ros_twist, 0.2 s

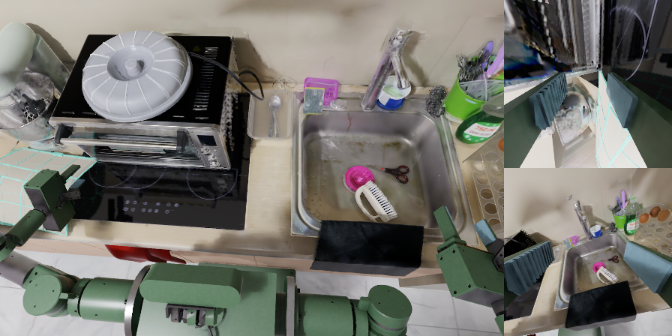R 188 -477 336, 93 -1 -37, -13 -94 -32, 86. L 321 465 127, 86 1 -51, -51 6 -86, 46. Camera 29 -117 891, 41 7 -91, 7 -100 -5

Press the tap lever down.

right_twist: {linear: {x: 0.000, y: 0.000, z: 0.000}, angular: {x: 0.00, y: 0.00, z: 0.00}}
right_gripper: {position: 0.086}
left_twist: {linear: {x: -0.034, y: -0.007, z: 0.035}, angular: {x: -0.01, y: 0.05, z: -0.11}}
left_gripper: {position: 0.046}
